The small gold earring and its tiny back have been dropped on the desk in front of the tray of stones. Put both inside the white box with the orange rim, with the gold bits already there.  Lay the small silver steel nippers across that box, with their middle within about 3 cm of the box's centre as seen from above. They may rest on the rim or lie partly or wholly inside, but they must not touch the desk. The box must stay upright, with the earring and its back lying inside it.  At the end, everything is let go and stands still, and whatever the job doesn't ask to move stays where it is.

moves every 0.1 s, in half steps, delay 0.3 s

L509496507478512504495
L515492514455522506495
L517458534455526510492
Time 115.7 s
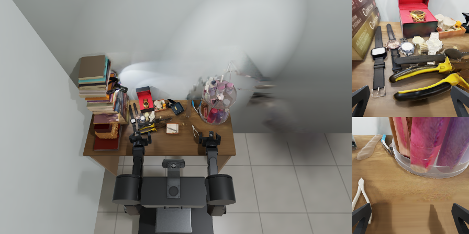C561 R553821396501539592600498499100e562814275 L434818396497537593600499504099e426814278

L512448539452526515492
L522460538448528515492
L521476536442526514492
L519488536440522516492
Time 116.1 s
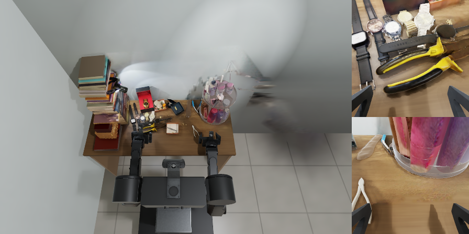C561 R553821396501539592600498499100e562814275 L441817399510575565598503482086e418810297

L519490536440522518492e305286702
L487500531442524540492e343240705
L490500539442516536492e447258688
L532502563463506524492e540346647
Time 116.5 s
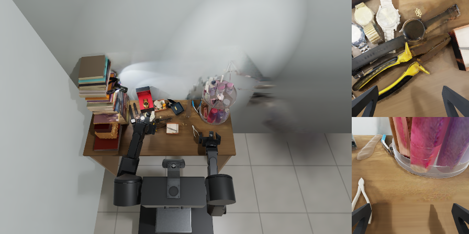C561 R553821396501539592600498499100e562814275 L451813404515595527593496463073e405788329

L547500595492496519492
L586520583494492501492
L601530572494494499492
L577530570496488502492e611468557
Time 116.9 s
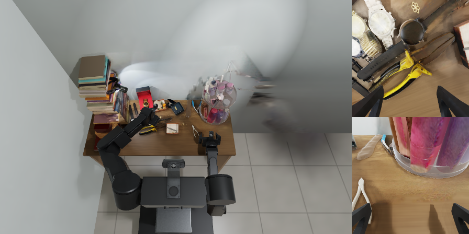C561 R553821396501539592600498499100e562814275 L455810416502600510592502460062e401760355

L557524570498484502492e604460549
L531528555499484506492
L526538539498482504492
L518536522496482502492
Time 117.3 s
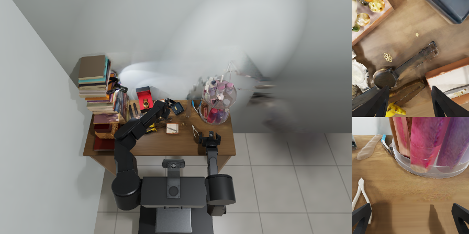C561 R553821396501539592600498499100e562814275 L474817429504600508593500463048e422758365

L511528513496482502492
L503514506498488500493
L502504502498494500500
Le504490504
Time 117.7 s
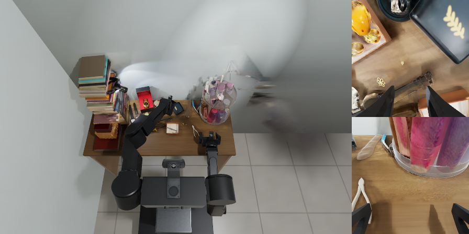C561 R553821396501539592600498499100e562814275 L479823435501600508596501473035e434756369

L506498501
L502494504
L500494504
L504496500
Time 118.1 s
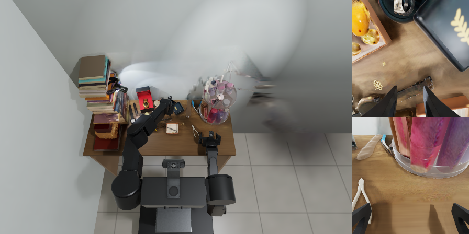C561 R553821396501539592600498499100e562814275 L479824435502600506597500475032e436755369

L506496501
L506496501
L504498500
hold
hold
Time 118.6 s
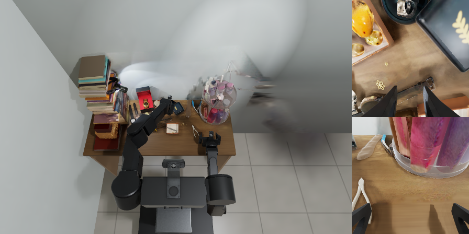C561 R553821396501539592600498499100e562814275 L479823436501600507597501475032e436755370

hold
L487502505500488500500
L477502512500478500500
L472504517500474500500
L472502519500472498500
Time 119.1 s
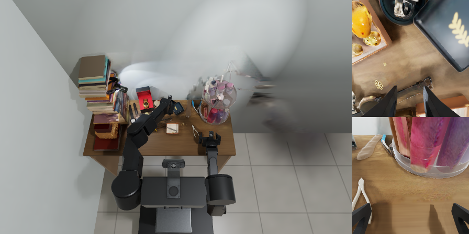C561 R553821396501539592600498499100e562814275 L478823436501600507598501478032e437754370

L476506516500478498500
L477510514500486500500
L485508507498492500500
L495510506500498498500
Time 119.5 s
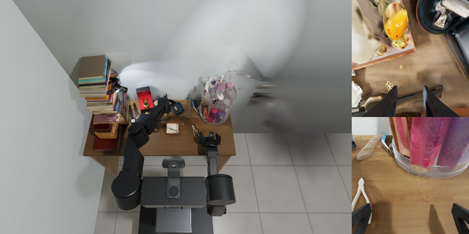C561 R553821396501539592600498499100e562814275 L473824439499600508600501496032e438754370

L501512508504500498500
L502516504
L502516500502500498500
L500516500
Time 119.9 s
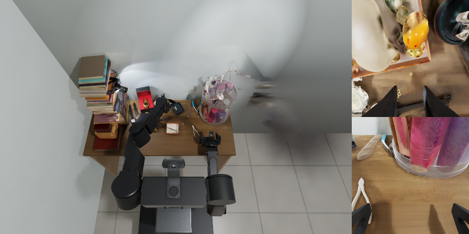C561 R553821396501539592600498499100e562814275 L471826441499600509600501499032e440754370

L500518502504500498500e504502498
L498522502504498500500
L492516499501502506500
L494510495
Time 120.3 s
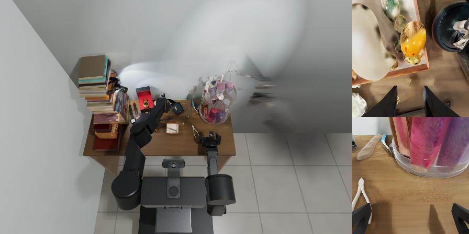C561 R553821396501539592600498499100e562814275 L472828443502599512600498499032e441754370

L496508496
L498506496
L496506496
L496506498
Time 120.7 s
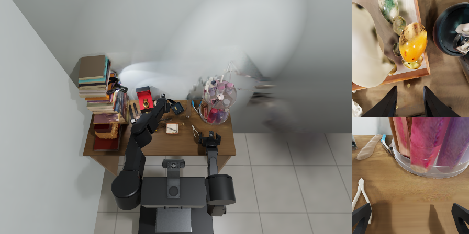C561 R553821396501539592600498499100e562814275 L471829443501599513600499499032e442754370

L498504498
L498504498
L498504498
L498504498
L498504498
L498504498
L498504498
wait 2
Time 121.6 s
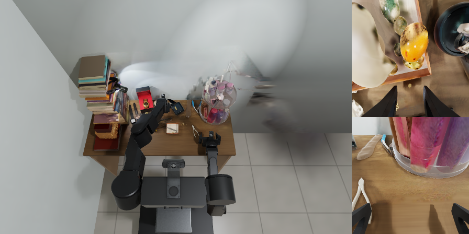C561 R553821396501539592600498499100e562814275 L471829443500599513600501499032e442754370

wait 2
L500504502
L500510502502500500500
L498510502
L502514498
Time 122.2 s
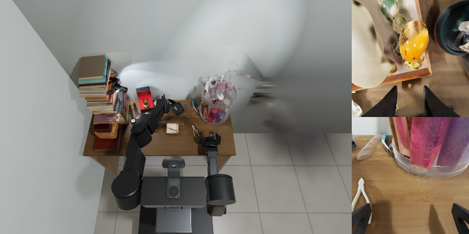C561 R553821396501539592600498499100e562814275 L471830443500599514600500498032e442754370

L504516498502498500500
L506512497500498498495
L509508495498500498495
L507506495498498498492
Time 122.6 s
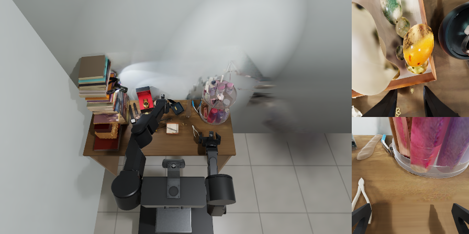C561 R553821396501539592600498499100e562814275 L470832443499599515600501499032e443755370

L505506494498498500492
L505506494498500500492
L504506496498500498492
L502506496498498498493
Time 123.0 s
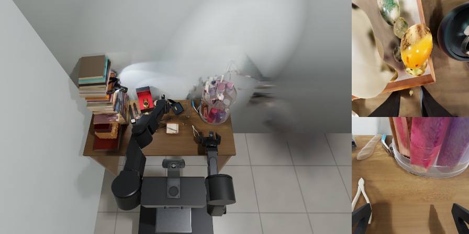C561 R553821396501539592600498499100e562814275 L471832443499599515600501499020e443755370

L498506496498498500494
L496504498500498500495
L494504497500498500495
L494504497
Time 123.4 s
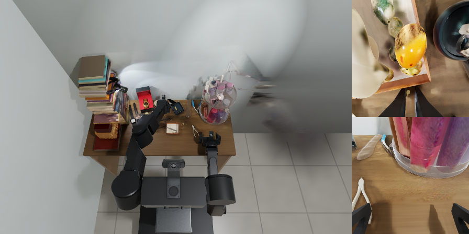C561 R553821396501539592600498499100e562814275 L472832443500599515600500498007e443755370

L500504498
L500504498
L498504496498500500506
L498504498
L498504498
L498504498
L498504498
L498504498
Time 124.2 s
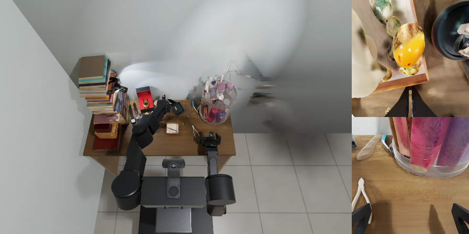C561 R553821396501539592600498499100e562814275 L472832443500599515600500498003e444755370

L496504498
L496504498
L498504498
L498504498
L496504498
L496504500
L498504498
L494504497
L494504499
L500504498
L496498502502498502500
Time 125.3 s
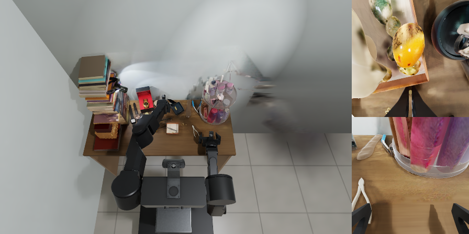C561 R553821396501539592600498499100e562814275 L472832443500599515600500498003e444755370

L493492507
L499484510
L494478516504500500500
L497462512
L501444506
L519430492510514499500
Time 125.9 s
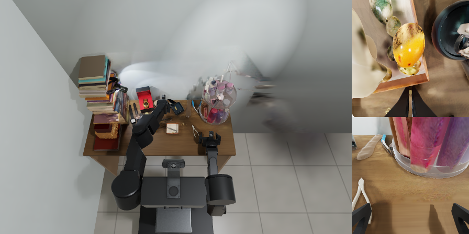C561 R553821396501539592600498499100e562814275 L472832443500599515600500498003e442755370

L524426476514522499500
L544440446516534498500
L557452427517542496500
L562468420515542495500
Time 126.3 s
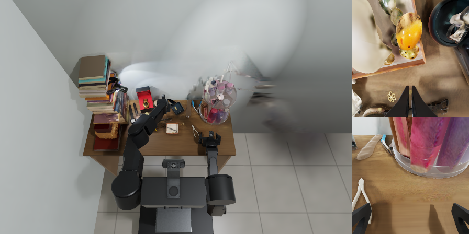C561 R553821396501539592600498499100e562814275 L473825439500599515600500497003e434756368

L554476427516538498500
L542484442514532497500
L531492455512526497500
L517494476510514499500
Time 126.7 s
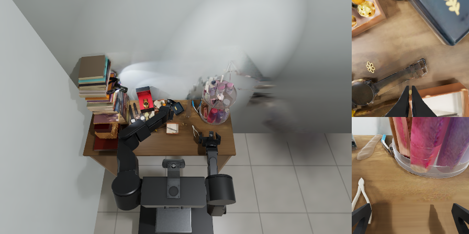C561 R553821396501539592600498499100e562814275 L482823423507597522596499473003e422761364

L510494485506508501500
L502486500506504501500
L499480508506502501500
L497478514506502501500
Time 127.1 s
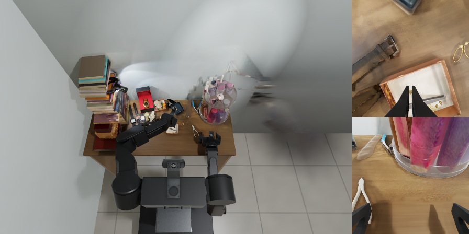C561 R553821396501539592600498499100e562814275 L487826414511597523593499463003e419765362

L497478514506502501500
L495478514506502501500
L495478514506502501500
L495482512
L499484510
L501488508
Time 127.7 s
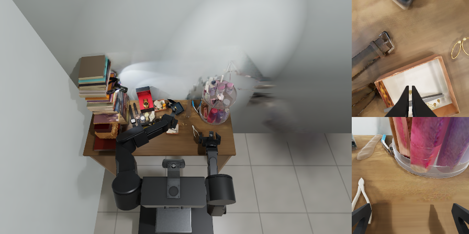C561 R553821396501539592600498499100e562814275 L487826413511597523593499462003e419765362

L500494504
hold
hold
hold
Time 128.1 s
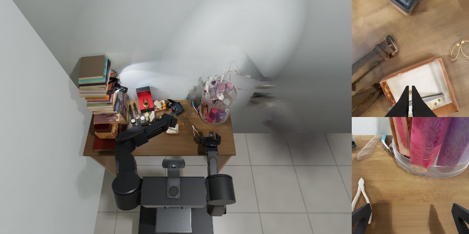C561 R553821396501539592600498499100e562814275 L487824415511596525592499462003e419764362

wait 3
L498510500
L496518498
L494530495
L492538495
L491544493
L493540491
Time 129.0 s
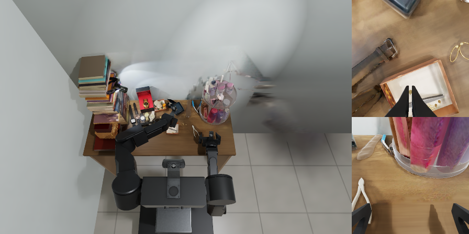C561 R553821396501539592600498499100e562814275 L487824416512595527592500460003e419764362

L499528492
L503522492
L505518490498498500514
L505518490498498500514
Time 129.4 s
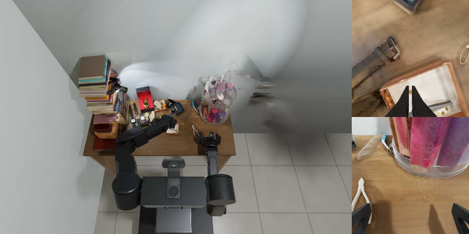C561 R553821396501539592600498499100e562814275 L486828416511596527592500461003e419766361

L507516489496500500508
L507514491
L507514491
L503512492
